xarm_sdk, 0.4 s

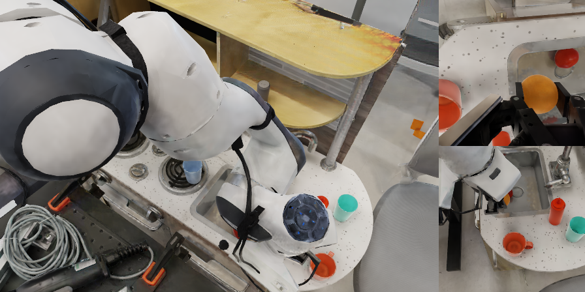R 522 -254 60, 19 17 -97, 0 98 18, 39. Camera 189 -356 896, 46 35 -82, 61 -79 0
arm.set_servo_cartesian([521.9, -254.0, 59.7, 169.6, 11.0, 178.0])
arm.set_gripper_position(378)

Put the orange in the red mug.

arm.set_servo_cartesian([528.6, -301.1, 70.6, 168.3, 26.3, 182.2])
arm.set_gripper_position(0)
